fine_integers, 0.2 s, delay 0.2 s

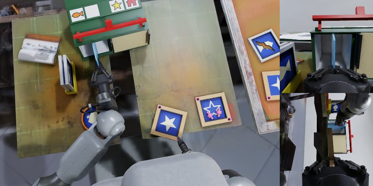R 182 -160 8, 94 33 0, 0 -1 100, 14. L 541 97 67, 97 8 -23, 8 -100 0, 4. Camera 112 5 1153, 24 -4 -97, -18 -98 0
18249,-16046,767,10330,14463,14593,1396,54059,9714,6672,-24184,-917,-19221,403

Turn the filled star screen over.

18237,-16058,751,10319,14474,14578,0,58134,10039,6778,-24168,-935,-19247,0
